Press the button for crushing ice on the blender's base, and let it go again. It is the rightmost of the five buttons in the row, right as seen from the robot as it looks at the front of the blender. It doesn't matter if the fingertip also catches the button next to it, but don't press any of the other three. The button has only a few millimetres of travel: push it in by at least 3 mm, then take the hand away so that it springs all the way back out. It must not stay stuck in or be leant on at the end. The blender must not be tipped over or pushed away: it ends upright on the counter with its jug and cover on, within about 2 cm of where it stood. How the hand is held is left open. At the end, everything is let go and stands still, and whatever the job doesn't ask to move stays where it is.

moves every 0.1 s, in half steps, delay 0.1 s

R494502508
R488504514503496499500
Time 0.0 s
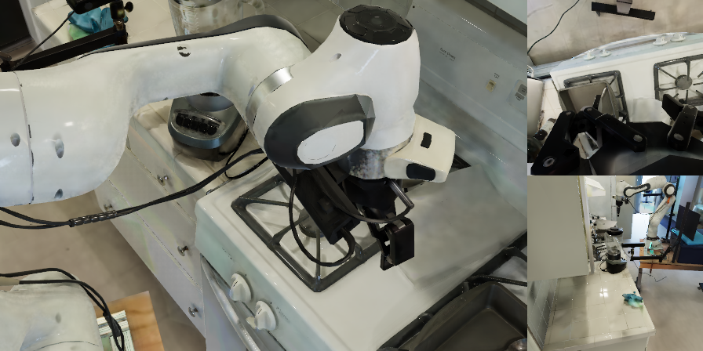C550 R535692378509600497454507589085e418620331

R472510535504492500492
R457516554507488499492
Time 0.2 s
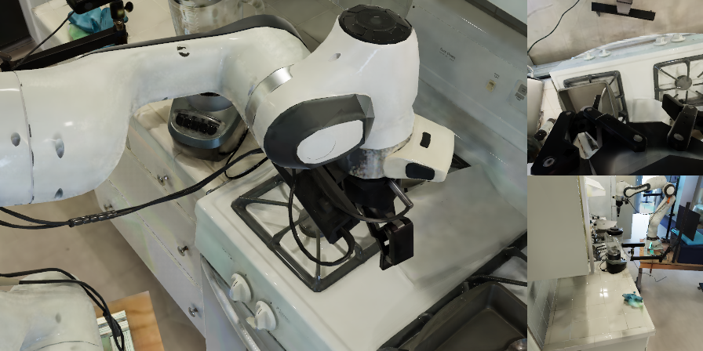C550 R534692378509600497454507588084e418620331

R437522580511482497484
R423526597514478496490
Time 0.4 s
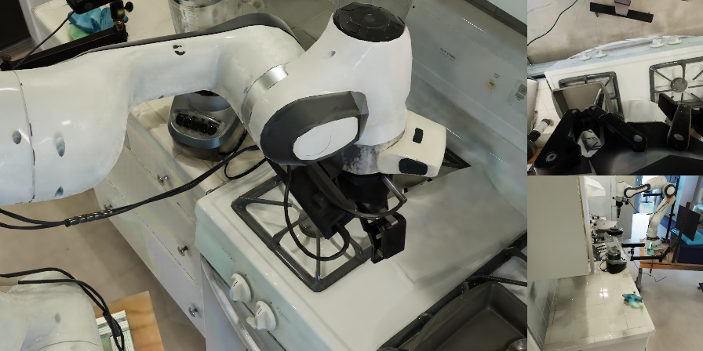C550 R529695386508600499449505586071e417621330

R406532613517472493480
R396536624519470494488
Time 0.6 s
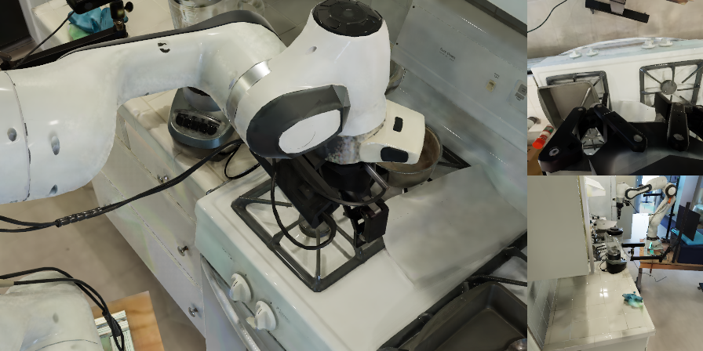C550 R523697395508600503443502582061e415621329

R392538631520468492477
R391540632522468493487
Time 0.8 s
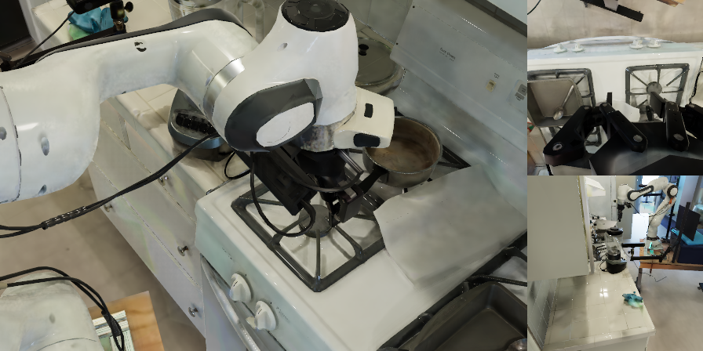C550 R517699402509599507438500579055e414622327

R393542633521468495476
R397544633521468495486
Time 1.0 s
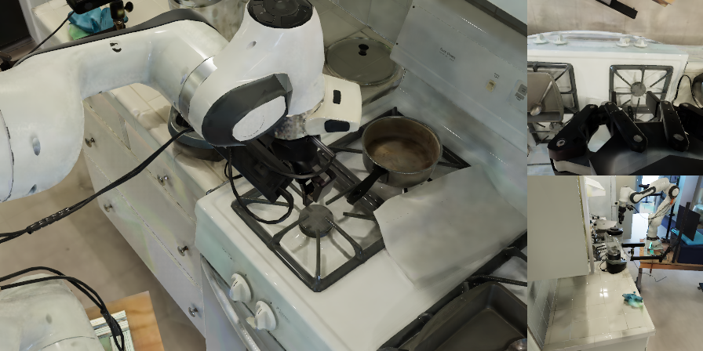C550 R508703413509599512432497573043e413622325

R402546634521468495476
R405550635521466495484
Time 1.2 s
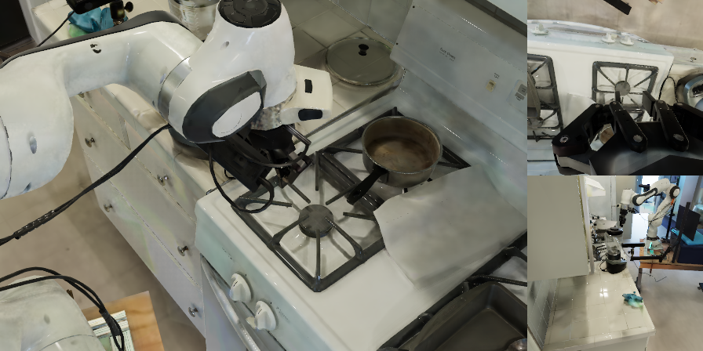C550 R501706423509598518426495567031e414622324

R410554640520466497476
R412558644519466499482
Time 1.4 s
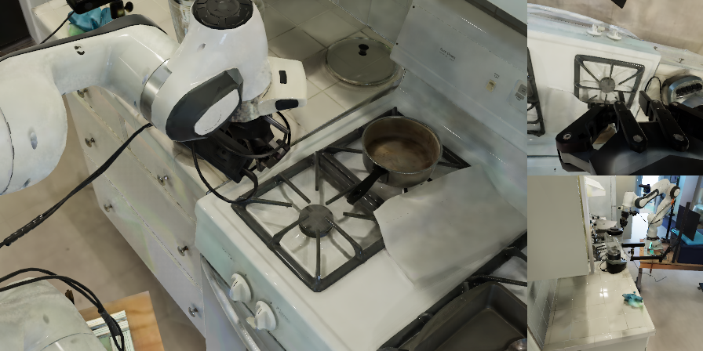C550 R493709433509597523421493561016e416622325

R419560643517466498484
R427562642516468500494
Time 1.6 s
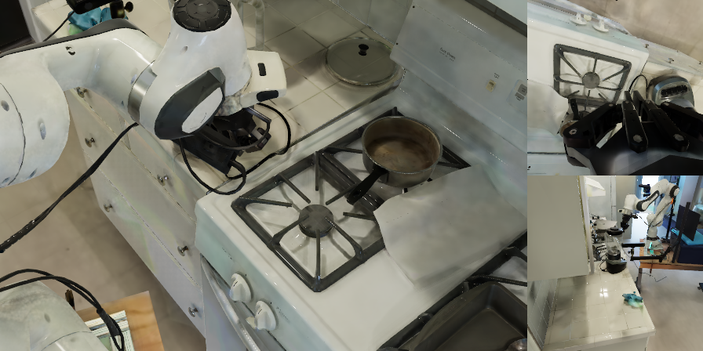C550 R486713443508596528416491553006e419620328

R436562638516470500495
R444558635515472501500
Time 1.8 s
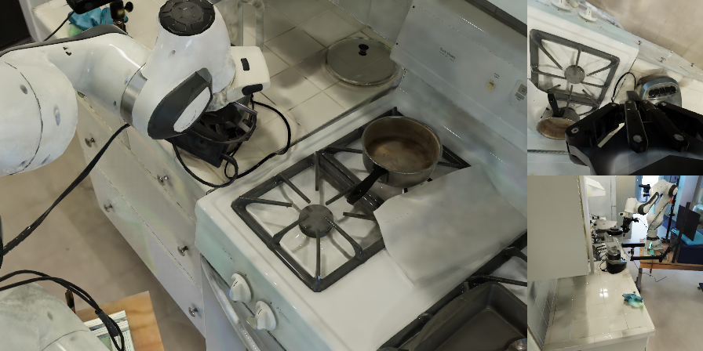C550 R481719452507595532412491547000e424619333

R455556628514474503500
R462554623514474503500
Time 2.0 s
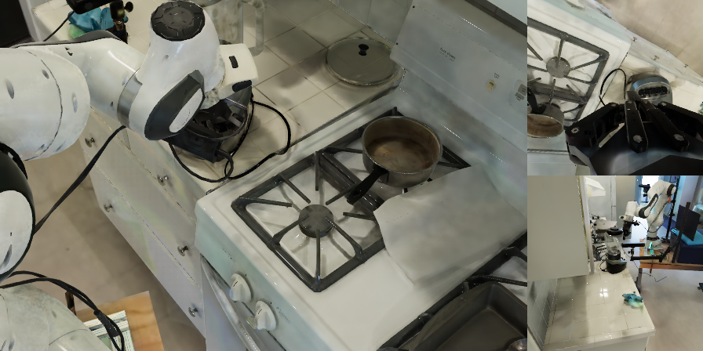C550 R476723460505593535409490540000e429618338

R472554612512476502500
R480554602512480502500
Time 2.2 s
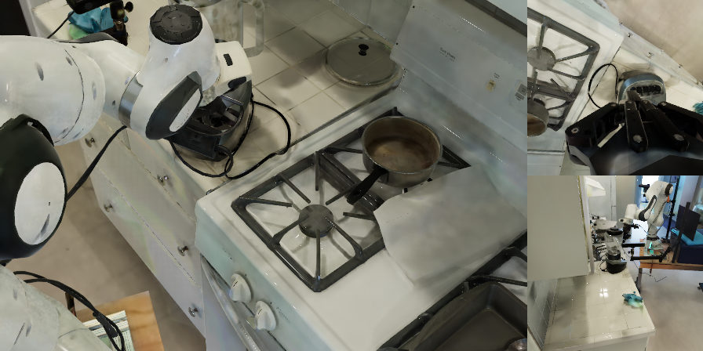C550 R474728469503592538406489533000e435618346

R489550589510484503500
R494548579508488502500
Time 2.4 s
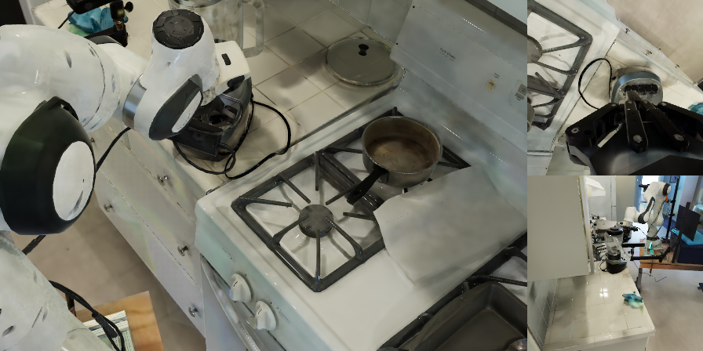C550 R473732473502592540406488531000e438618350

R501540566506492501500
R504534556504494500500
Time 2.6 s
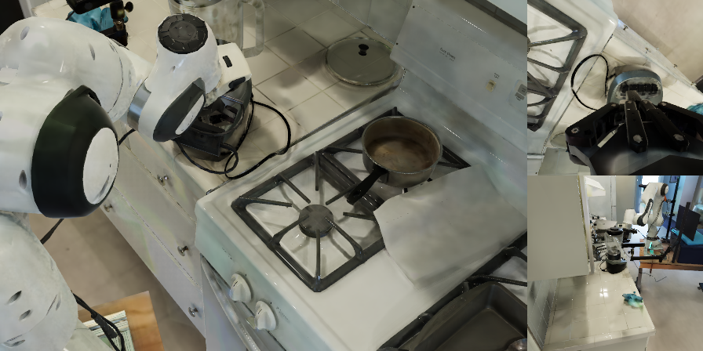C550 R472735477500591541405487529000e442619355

R505524546503496499500
R505514537
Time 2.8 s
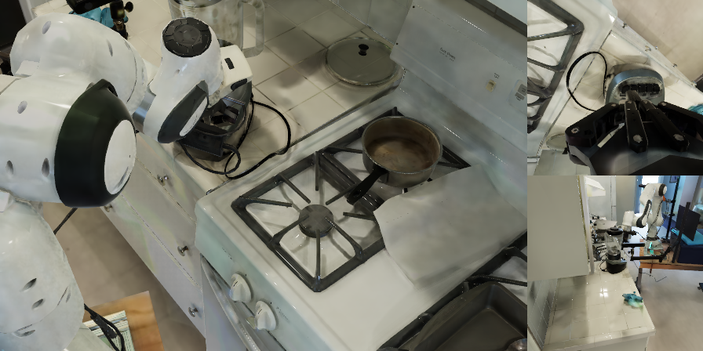C550 R473739479499591541405487527000e445620359

R504504527
R504498522
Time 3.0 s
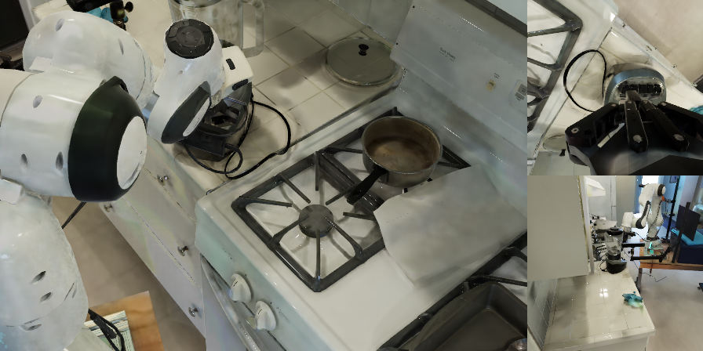C550 R473740480499591541405487527000e446621360

R504494518
R503492515
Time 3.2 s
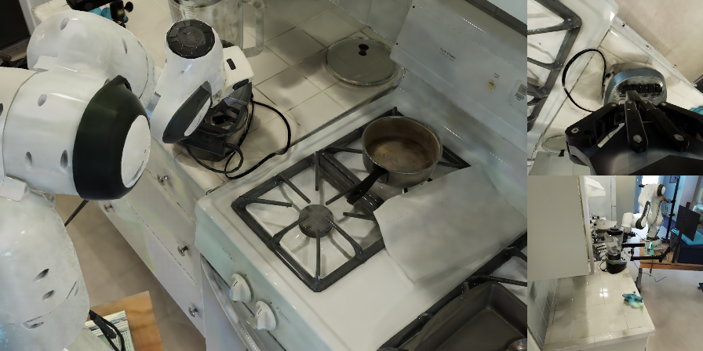C550 R473740481499591541405487527000e447621361

R504492514
R504494514
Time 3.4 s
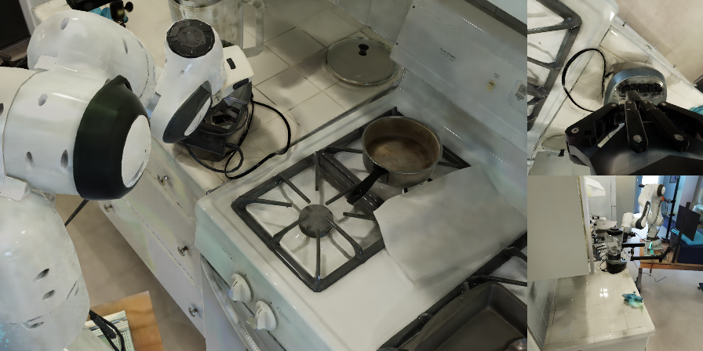C550 R473739481499591541405487527000e447621361

R502496513
R502498508
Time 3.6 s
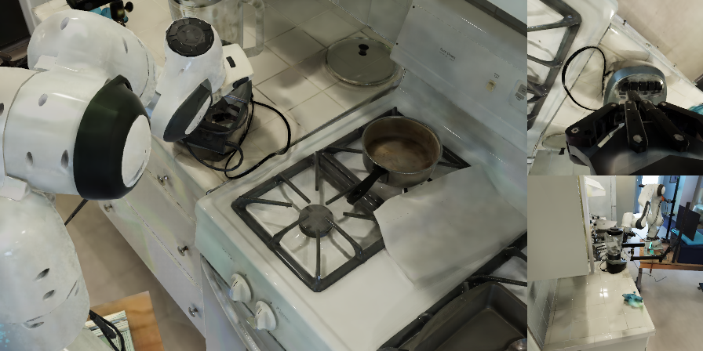C550 R473739482500591542405487527000e447621361

R502500505
hold
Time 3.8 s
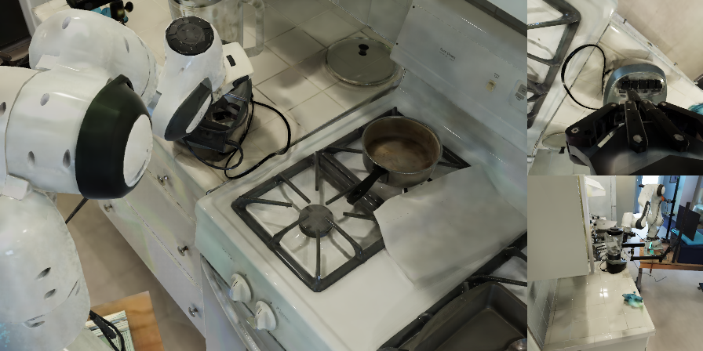C550 R473739483500591542405487527000e447621361

hold
hold
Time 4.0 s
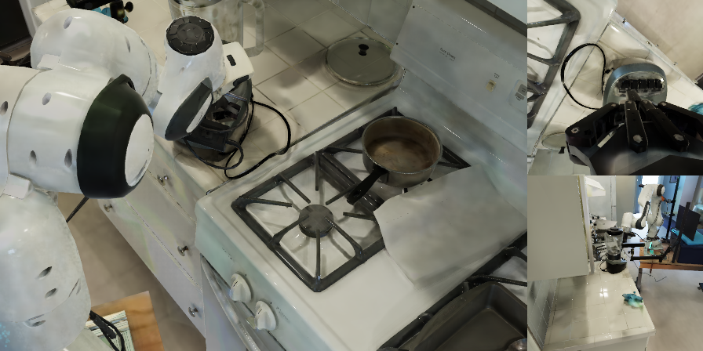C550 R473739483500591542405487527000e447621361

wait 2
R497520505500502500500
R495538513500506500500
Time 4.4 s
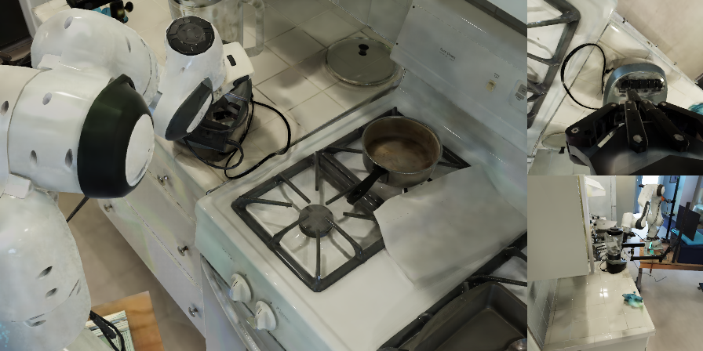C550 R473739483500591542405487528000e448621362

R493550517500508500500
R492544514499506502500
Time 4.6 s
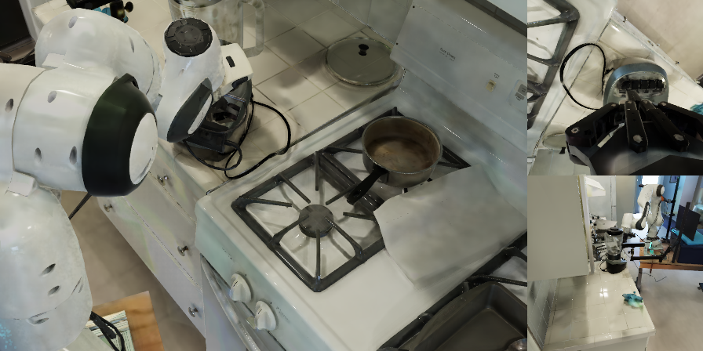C550 R473742484501591542405488529000e449622364

R497540514
R503530515
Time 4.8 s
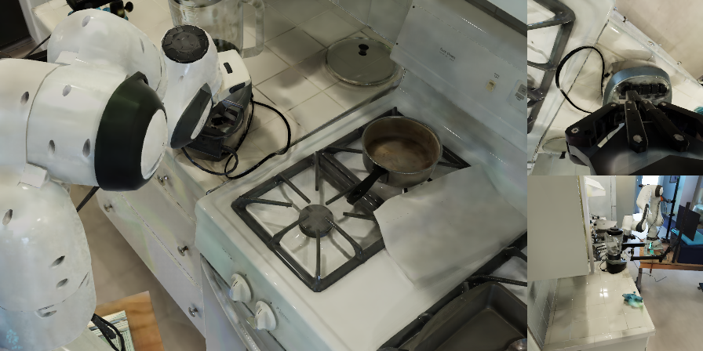C550 R472746485501591542406487530000e451623367

R508524515
R506520514
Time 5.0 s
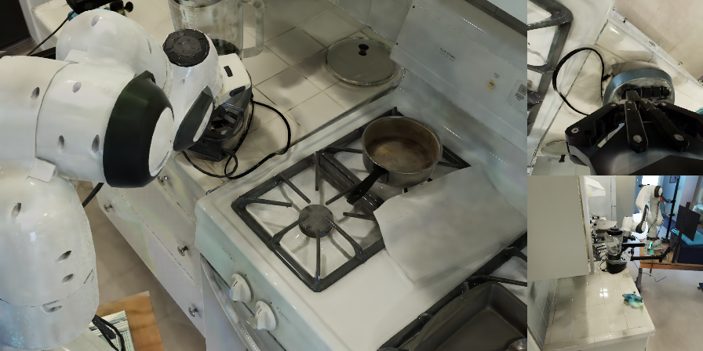C550 R472748485501591542406487531000e452624368

R505518512
R503516511
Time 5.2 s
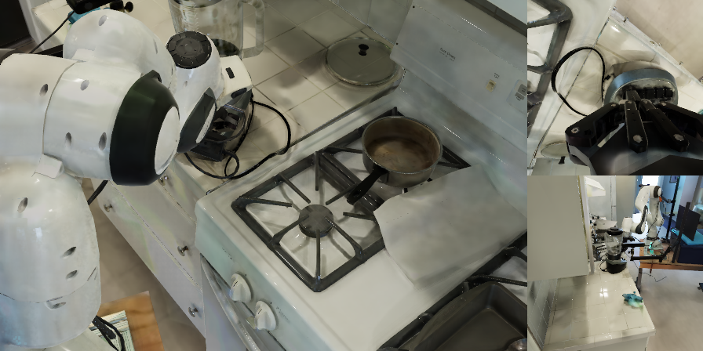C550 R473749486501591542406487531000e453625370

R503516511
R503516511
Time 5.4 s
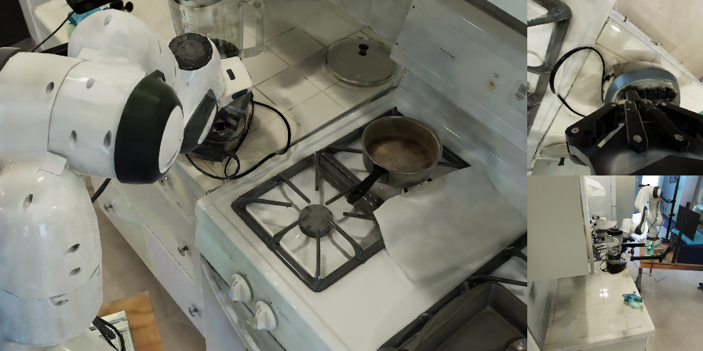C550 R473750487501591542406487531000e453625370

R503514511
R502512508
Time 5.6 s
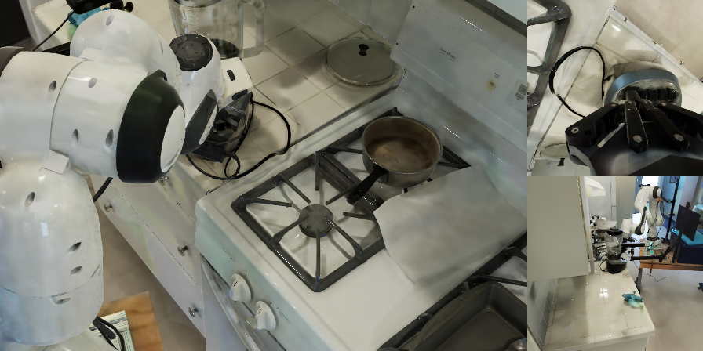C550 R473751487501591542406487531000e454626371

R502508508
R501508507
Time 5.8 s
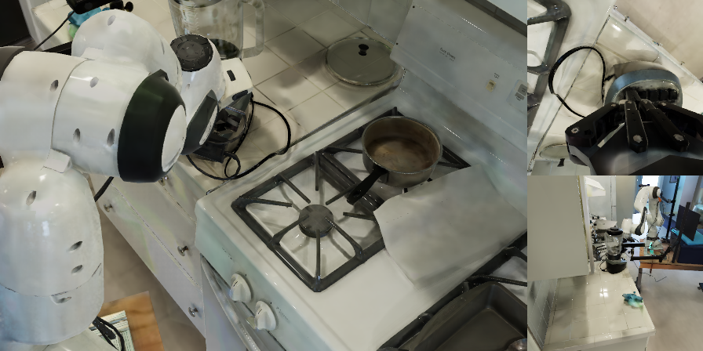C550 R473750487501591542406487531000e454626371

R501508507
R502508505
R502508505
R502508505
R502508505
R502508505
R502508505
R502508505
R502508505
R499498502
R499490497
R495464484
R492438473
R489418460
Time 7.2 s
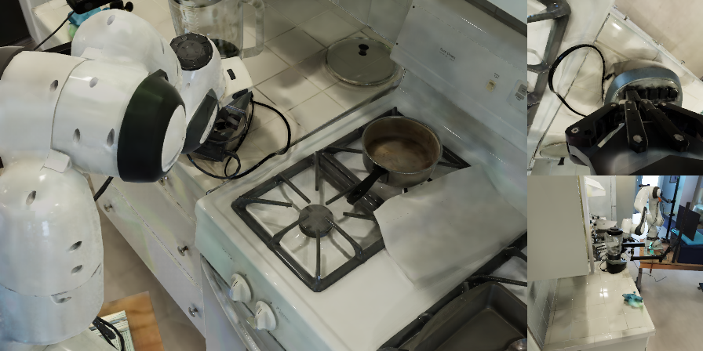C550 R473748488501590543406486531000e453625370

R488408446
R490416438496498500540
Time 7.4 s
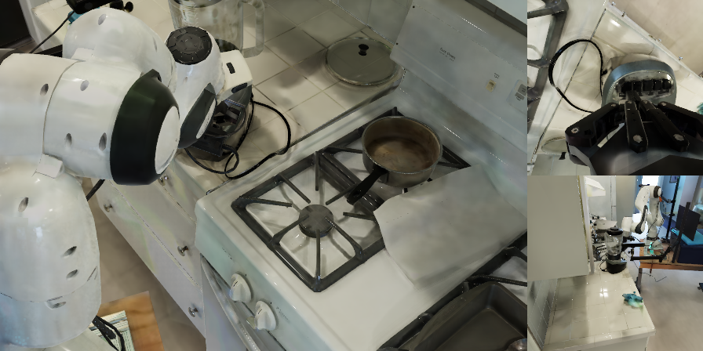C550 R473741488501590544406486532002e450623366

R491428432496498498540
R492448434496498498540
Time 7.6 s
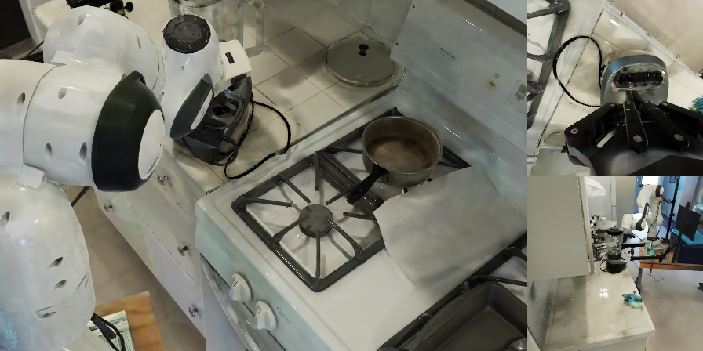C550 R473737486501590544406486532012e448622363

R491466441494496499540
R493482449494496499540
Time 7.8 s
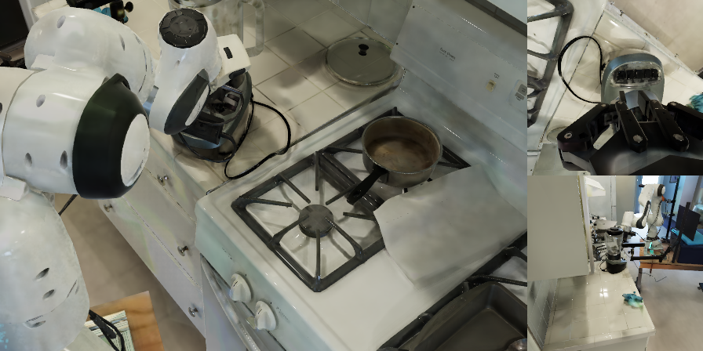C550 R472734484502590544406486532030e445620360

R493490458496496500540
R494496460496498500540
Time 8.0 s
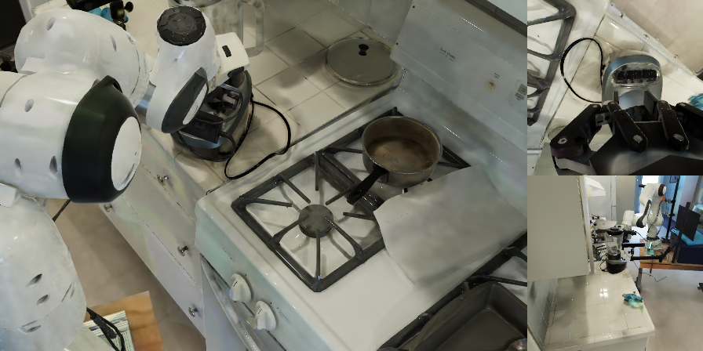C550 R472733483502590544406486532053e444620358

R495496463495498502537
R494496465496498500528
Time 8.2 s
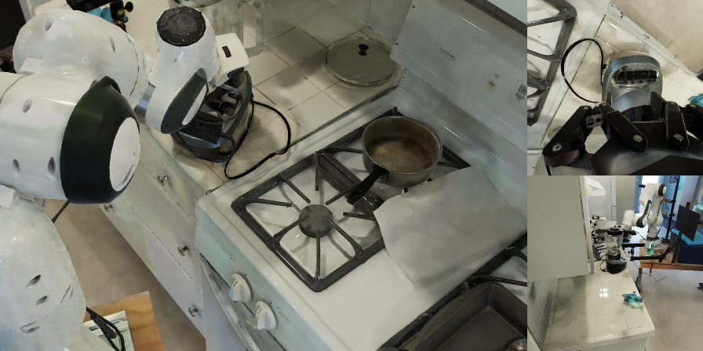C550 R472733483502590544406486532066e444620358

R493494467496498500519
R495494470496498500510
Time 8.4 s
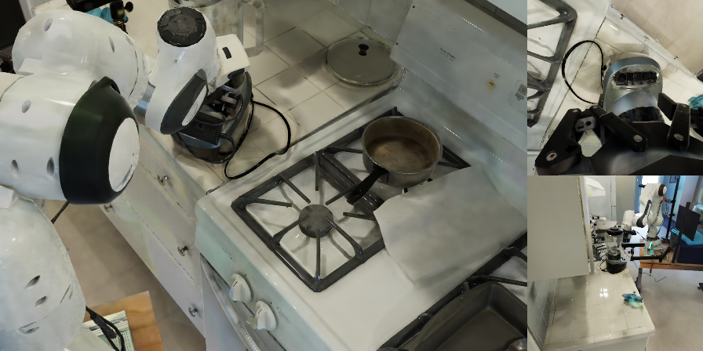C550 R472733481501590543406486531085e443620357

R496494478
R498494487
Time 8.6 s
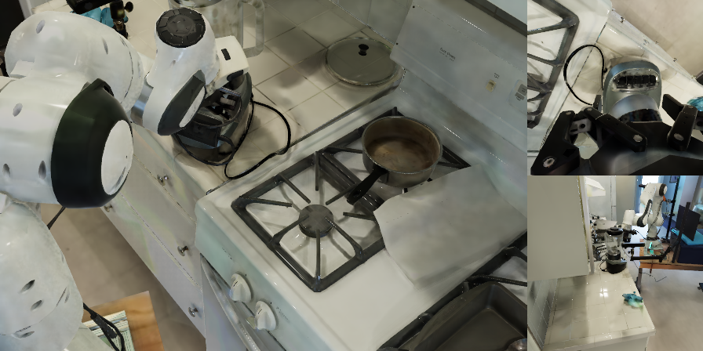C550 R472733479501591542406487531085e442619355

R500498496
hold
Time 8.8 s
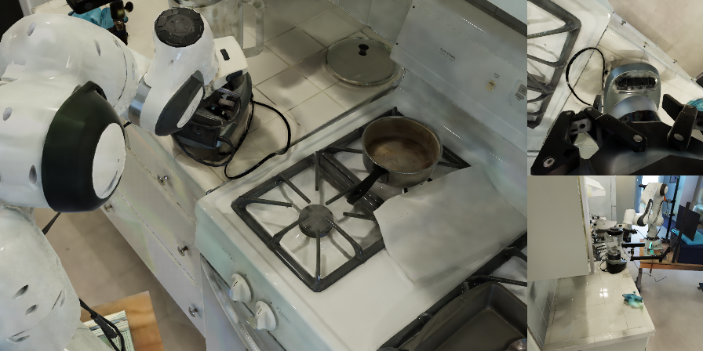C550 R471732478501591542406487531085e441619355

R502504505
R502504505
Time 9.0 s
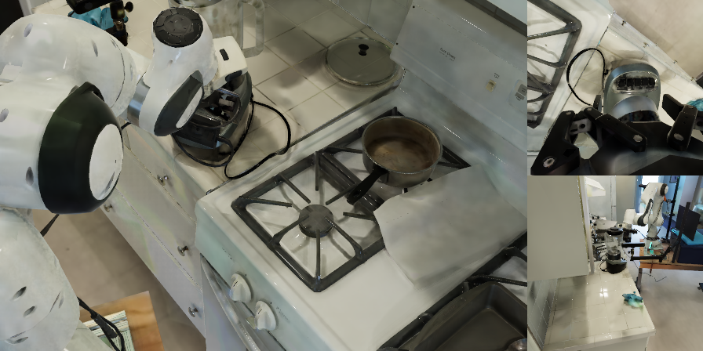C550 R472732478501591541406487531085e441619354

R501504507
R501504507
R499504506
R501502507
R501502507
R501500507
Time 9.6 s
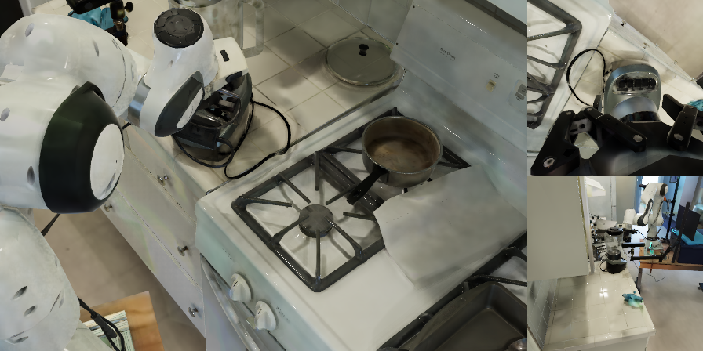C550 R472733478501591541406487531085e441619355

R501498507
R501496507
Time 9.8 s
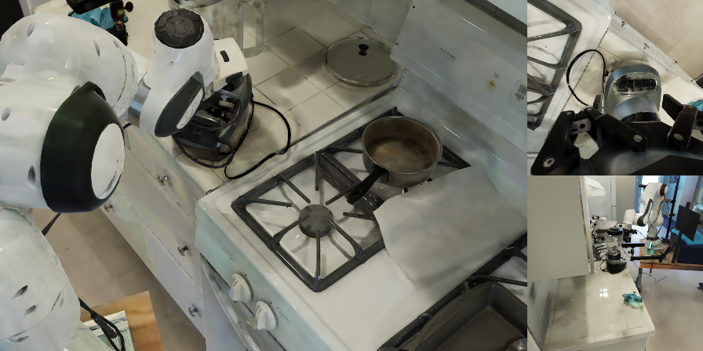C550 R472733478501591541406487531085e442619355

R501496507
R500498504
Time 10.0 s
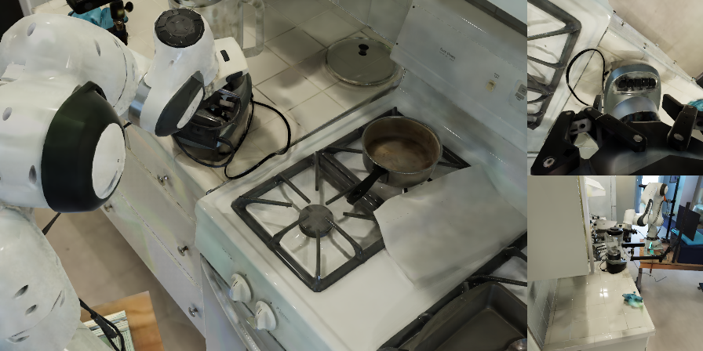C550 R472733479501591541406487531085e442619355

hold
hold
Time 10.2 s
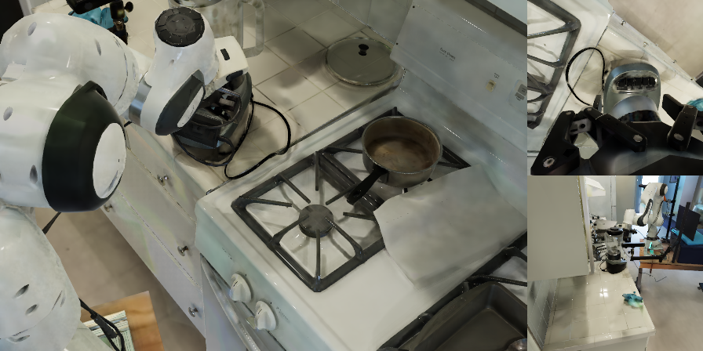C550 R472733479501591542406487531085e442619355

hold
hold
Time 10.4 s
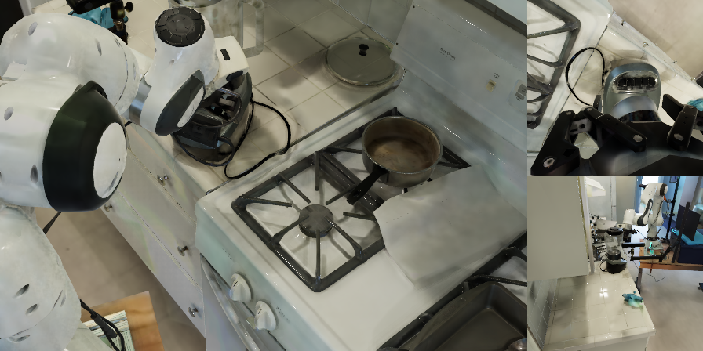C550 R472733479501591542406487531085e442619355

hold
hold
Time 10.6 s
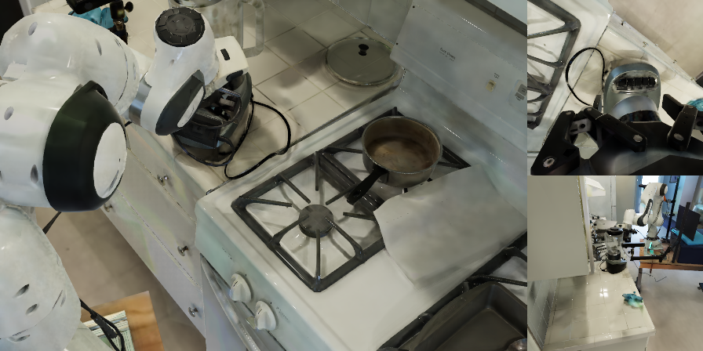C550 R472733479501591542406487531085e442619355

hold
hold
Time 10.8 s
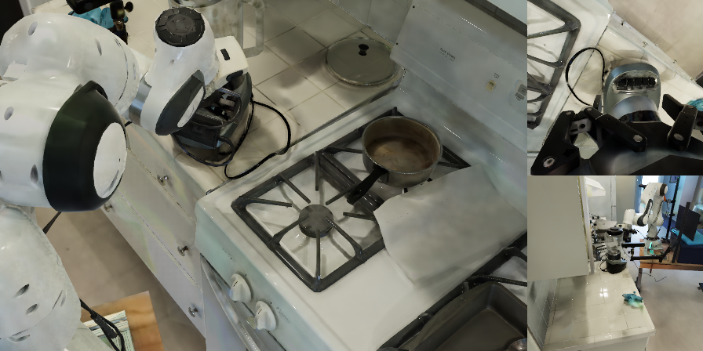C550 R472733479501591542406487531085e442619355

hold
hold
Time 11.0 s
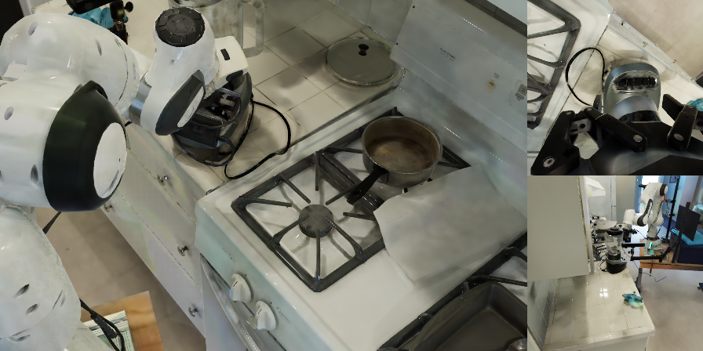C550 R472733479501591542406487531085e442619355

hold
hold
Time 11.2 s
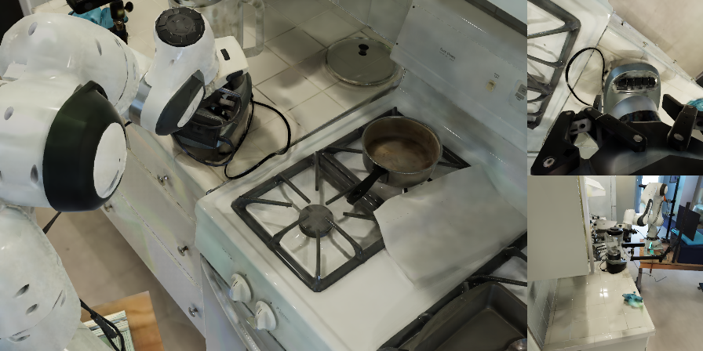C550 R472733479501591542406487531085e442619355

hold
hold
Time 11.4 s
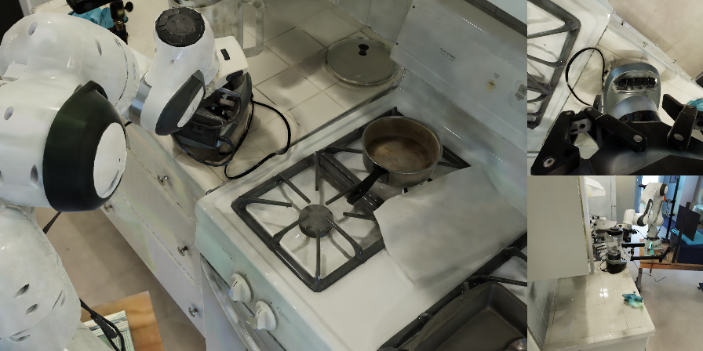C550 R472733479501591542406487531085e442619355

done
